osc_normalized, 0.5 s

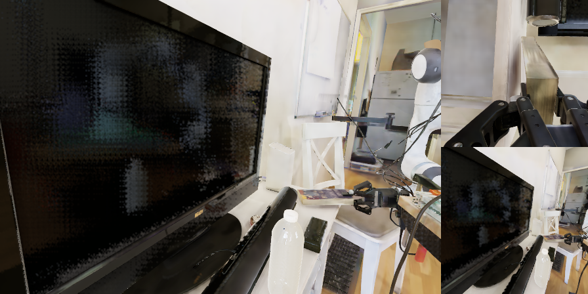R 444 186 38, 0 99 -15, -1 15 99, 28. Camera -453 505 410, 95 22 -22, 23 -97 4

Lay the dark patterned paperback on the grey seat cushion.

[-0.002, 0.001, 0.006, 0.006, -0.002, 0.003, 1.00]
